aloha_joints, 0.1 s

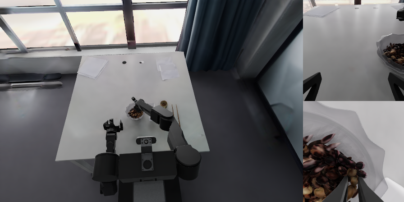R joints -62 -8 86 -29 -61 -5 58, 592 41 35, 27 0 -96, 61 -78 17, 14. L joints -6 -8 4 107 7 -2 -32, 433 254 125, 94 0 -34, -1 -100 -3, 99. Camera -176 -9 1321, 55 -3 -83, -6 -100 0
[-0.103, -0.139, 0.061, 1.868, 0.125, -0.038, -0.551, 0.99, -1.076, -0.140, 1.508, -0.509, -1.063, -0.095, 1.010, 0.14]

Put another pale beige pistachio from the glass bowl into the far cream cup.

[-0.103, -0.139, 0.061, 1.868, 0.125, -0.038, -0.551, 0.99, -1.076, -0.140, 1.509, -0.509, -1.063, -0.095, 1.010, 0.06]
